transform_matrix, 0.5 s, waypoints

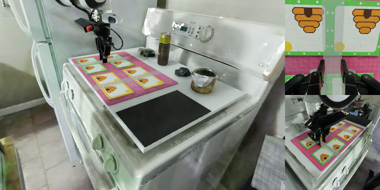R 553 324 73, -2 3 -100, 7 100 3, 34. Camera 242 -375 348, 53 66 -54, 79 -61 4
matrix: -0.997 0.069 -0.020 0.553 0.068 0.997 0.030 0.324 0.022 0.028 -0.999 0.073; gripper: 0.034

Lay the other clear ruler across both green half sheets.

matrix: -0.996 0.084 -0.004 0.560 0.084 0.996 0.005 0.323 0.005 0.004 -1.000 0.068; gripper: 0.048
